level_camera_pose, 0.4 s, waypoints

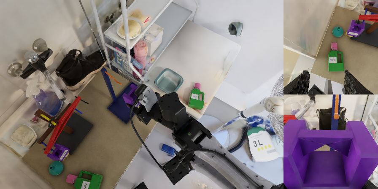R -29 622 244, -74 37 56, 59 -2 80, 56. L -206 534 -89, -60 78 17, 27 0 96, 42. Camera 987, 0 92 39, 100 0 0
R493655311426537556559498580056 L449633228440578517527500596042

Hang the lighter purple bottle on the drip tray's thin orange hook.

R491656315430542558564500577015 L448633228440578517527500596042
